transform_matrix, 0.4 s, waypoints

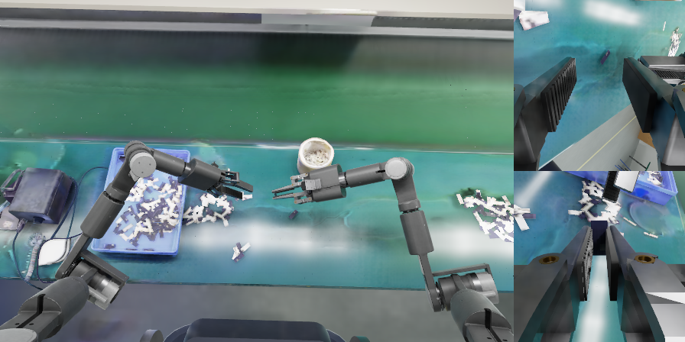R 496 -54 117, 0 85 -53, 95 16 25, 10. L 505 46 110, 0 -77 -64, 15 -63 76, 40. Camera 20 2 1193, 45 1 -89, 3 -100 1
right matrix: -0.297 0.955 0.000 0.496 0.509 0.158 0.846 -0.054 0.808 0.252 -0.533 0.117; gripper: 0.010
left matrix: 0.989 0.147 -0.003 0.505 0.092 -0.629 -0.772 0.046 -0.115 0.763 -0.636 0.110; gripper: 0.040

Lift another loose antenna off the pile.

right matrix: -0.503 0.864 -0.002 0.509 0.714 0.417 0.563 -0.089 0.487 0.282 -0.827 0.093; gripper: 0.000
left matrix: 0.972 0.237 -0.003 0.520 0.204 -0.844 -0.495 0.043 -0.120 0.481 -0.869 0.083; gripper: 0.041
